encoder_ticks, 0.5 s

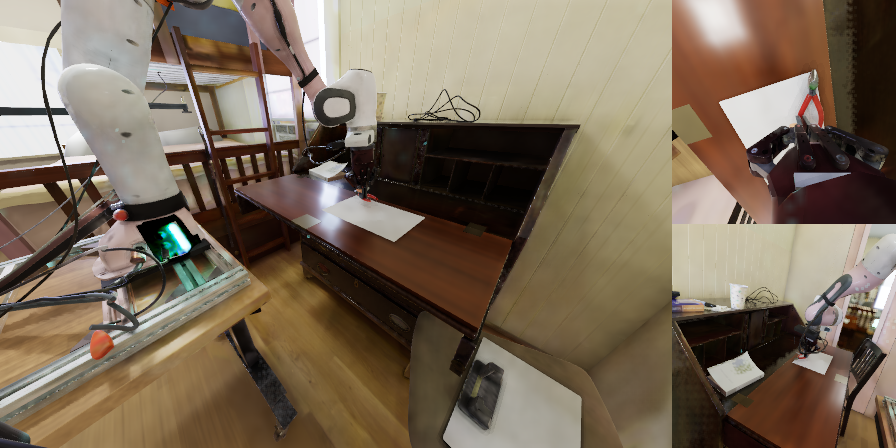R joints 0 24 -27 -124 20 149 69, 508 -276 40, 5 -3 -100, 94 -34 6, 8. Camera -36 -645 290, 64 59 -49, 67 -74 -2
2045,2317,1738,632,2277,3740,2834,8

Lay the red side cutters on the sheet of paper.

1974,2277,1731,547,2317,3787,2704,0
